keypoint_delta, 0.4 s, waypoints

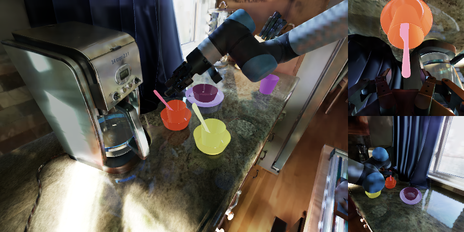R -20 269 523, -73 68 -2, 2 0 -100, 59. Camera 429, -1 60 80, 100 1 0

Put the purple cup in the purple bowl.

R500493500498499527499500476
